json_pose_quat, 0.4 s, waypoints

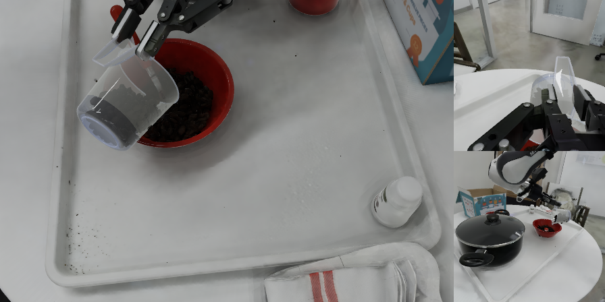R 562 -80 183, -46 -81 -35, -87 49 2, 25. Camera 665 -385 551, -1 45 -89, 100 4 1
{"arm": {"position": [0.562, -0.080, 0.183], "rotation": [0.493, 0.420, -0.708, 0.282], "gripper": 0.025}}

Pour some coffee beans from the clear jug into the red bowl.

{"arm": {"position": [0.564, -0.080, 0.180], "rotation": [0.498, 0.411, -0.706, 0.293], "gripper": 0.000}}
